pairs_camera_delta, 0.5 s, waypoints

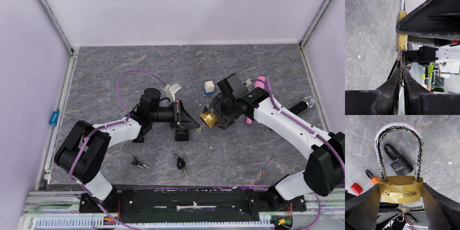R 144 5 942, -20 8 98, 65 76 7, 57. L 84 33 925, 96 1 26, 26 -20 -95, 3. Camera 979, -3 -47 -88

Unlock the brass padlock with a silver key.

R: position x=-3 y=+3 z=-1 rotation rx=+0.0 ry=-0.4 rz=-0.7 grip=-16 | L: position x=+3 y=-4 z=+1 rotation rx=+1.2 ry=+0.1 rz=-0.6 grip=-3
